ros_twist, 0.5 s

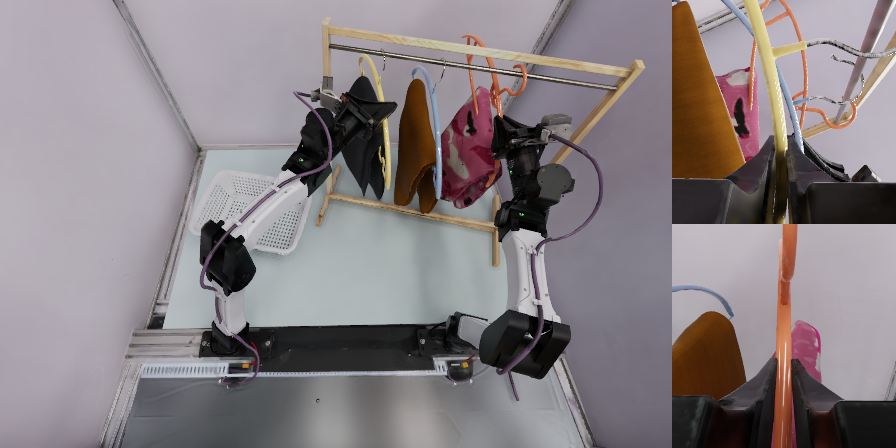R 392 -351 465, 91 13 40, 14 -99 2, 10. L 432 -100 472, 70 -68 23, -37 -7 92, 6. Camera -166 25 958, 51 0 -86, -1 -100 0

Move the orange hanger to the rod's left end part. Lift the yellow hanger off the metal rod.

right_twist: {linear: {x: -0.005, y: 0.000, z: 0.003}, angular: {x: 0.00, y: 0.00, z: 0.00}}
right_gripper: {position: 0.000}
left_twist: {linear: {x: -0.006, y: -0.003, z: 0.001}, angular: {x: 0.01, y: 0.00, z: -0.03}}
left_gripper: {position: 0.000}
